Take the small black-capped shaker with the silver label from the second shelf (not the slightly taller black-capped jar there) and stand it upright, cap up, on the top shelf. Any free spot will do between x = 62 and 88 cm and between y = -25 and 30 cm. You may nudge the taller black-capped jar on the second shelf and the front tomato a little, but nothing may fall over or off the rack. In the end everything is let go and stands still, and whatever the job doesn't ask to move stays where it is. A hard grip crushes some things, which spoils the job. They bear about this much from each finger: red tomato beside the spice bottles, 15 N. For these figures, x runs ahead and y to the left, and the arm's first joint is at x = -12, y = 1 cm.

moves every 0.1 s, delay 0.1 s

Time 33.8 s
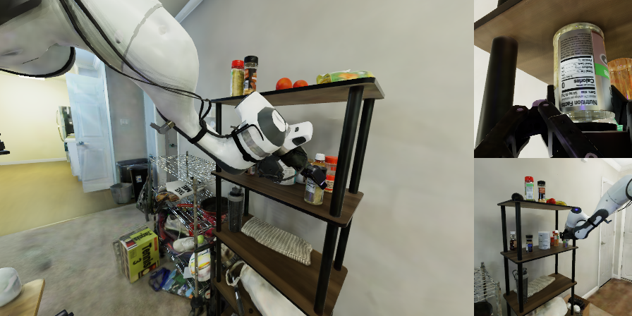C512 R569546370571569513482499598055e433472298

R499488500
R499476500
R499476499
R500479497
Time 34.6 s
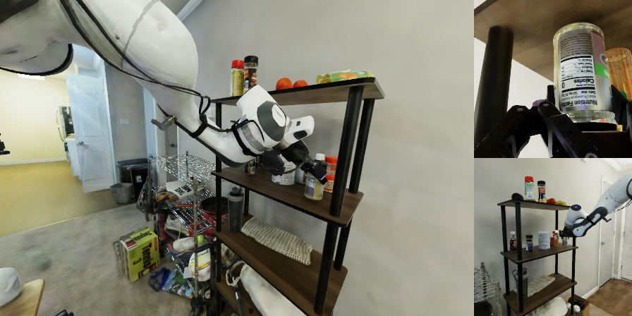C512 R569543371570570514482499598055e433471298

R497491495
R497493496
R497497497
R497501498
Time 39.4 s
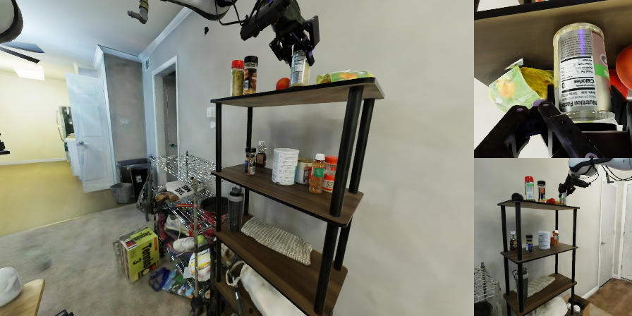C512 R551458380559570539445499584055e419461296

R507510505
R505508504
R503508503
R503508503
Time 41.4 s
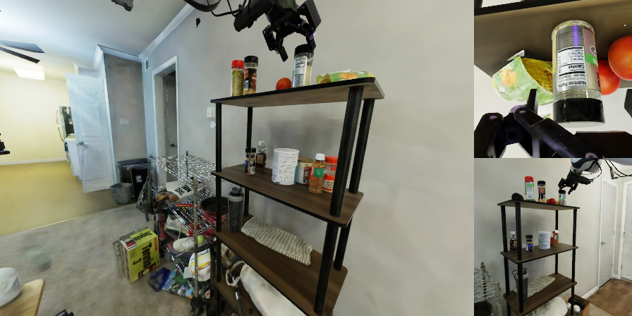C512 R543448376561568541445499584087e413457292

R469469478
R482485486
R492494492
R497499495
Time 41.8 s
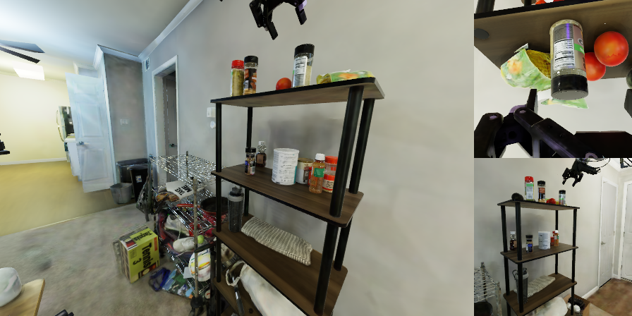C512 R536441371560569541445499583087e408454288

R499499496
R499497496
R499494496
R499494496
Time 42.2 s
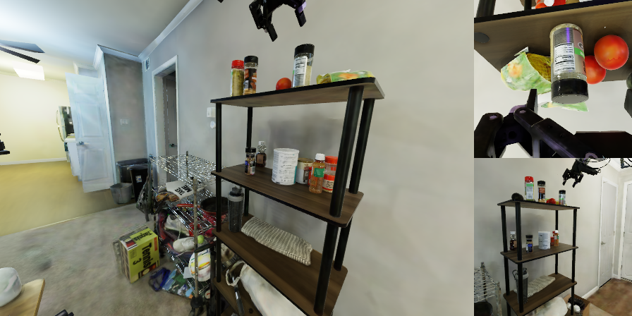C512 R536442371560569541445499583087e407454288

R499495497
R500496498
R501497500
R501498501
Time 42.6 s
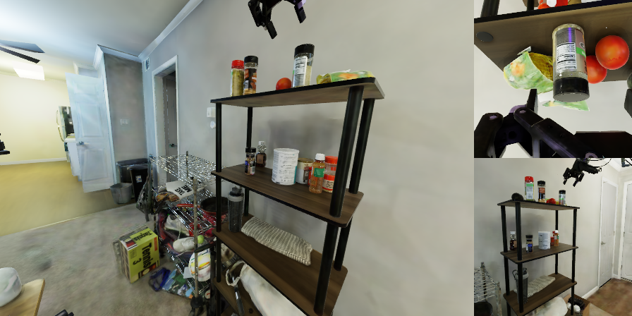C512 R535441370560569540445500583087e407453288

R502499502
R502500502
R503501502
R503501502
R503501502
R502500501
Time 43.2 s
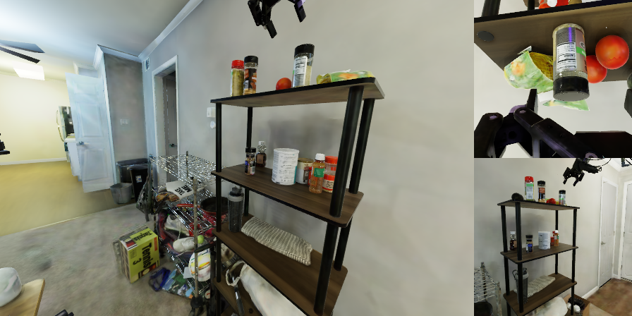C512 R535440370560569539445500584087e407453288

hold
hold
hold
hold
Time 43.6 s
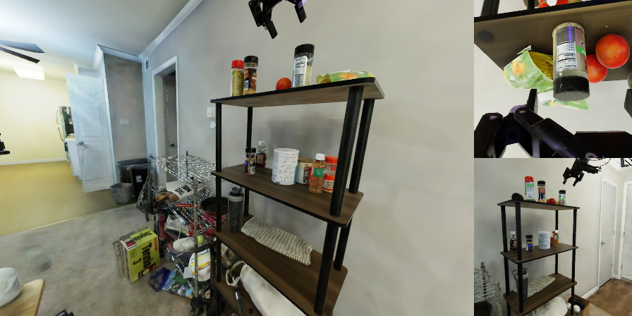C512 R536440371560569539445500584087e407454288

hold
hold
hold
hold
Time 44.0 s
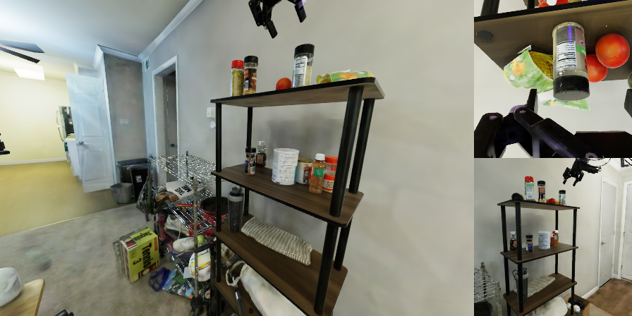C512 R536440371560569539445500584087e407454288

hold
hold
hold
hold
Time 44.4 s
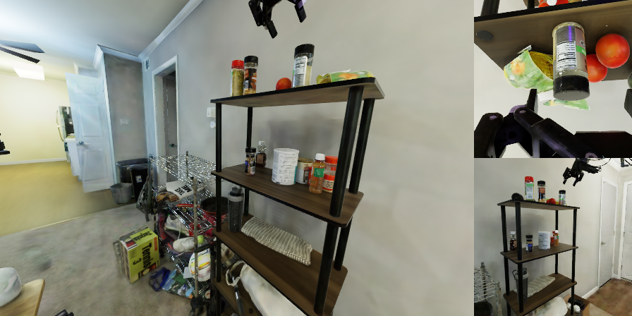C512 R536440371560569539445500584087e407454288

hold
hold
hold
hold
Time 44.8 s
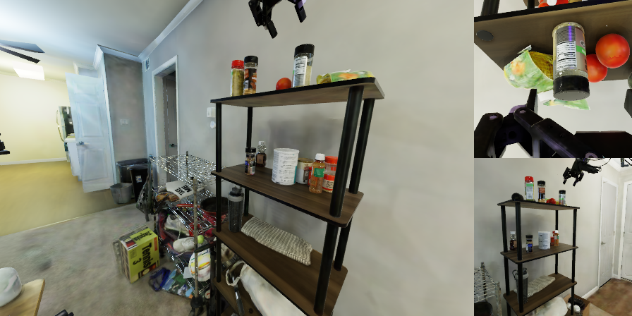C512 R536440371560569539445500584087e407454288

done
